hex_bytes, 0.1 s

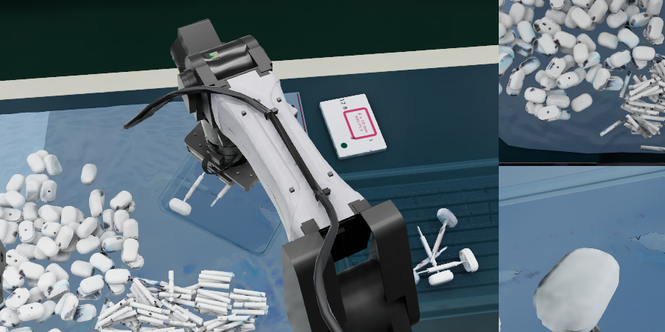R -18 719 412, 4 99 12, 77 5 -64, 5. L -260 493 196, -4 90 44, 100 0 9, 94. Camera 805, 0 86 51, 100 0 0

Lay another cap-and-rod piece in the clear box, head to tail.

7EC7DF8018008097FCFFF800800800800800800000
